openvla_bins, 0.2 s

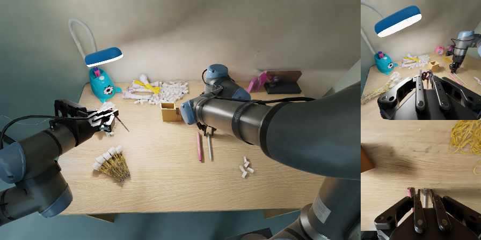R 129 59 865, 0 75 66, 100 -1 1, 29. L -233 -26 644, 42 -40 81, 90 30 -31, 22. Camera 775, 1 -54 -84

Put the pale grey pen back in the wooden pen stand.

128 128 128 128 128 128 1 128 128 128 128 128 128 0
